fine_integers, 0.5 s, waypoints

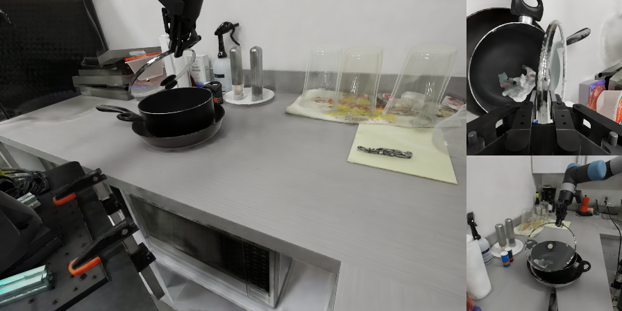R 542 16 269, 10 57 -82, 14 80 58, 15. Camera 0 -468 350, 72 44 -54, 47 -88 -9
54183,1601,26887,2524,29294,9331,1512

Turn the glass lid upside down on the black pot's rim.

52983,-4432,18560,2329,26613,14952,0
